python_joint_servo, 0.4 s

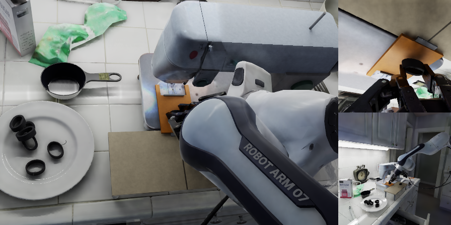R joints -14 28 11 -106 35 156 -67, 740 -12 102, 45 30 -84, -55 83 0, 31. Camera 457 198 709, 41 -27 -87, -12 -96 25
arm.servo_j([-0.239, 0.484, 0.198, -1.857, 0.606, 2.728, -1.169])
arm.gripper.move(0.031)

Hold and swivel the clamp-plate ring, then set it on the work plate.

arm.servo_j([-0.232, 0.464, 0.185, -1.857, 0.588, 2.700, -1.142])
arm.gripper.move(0.000)
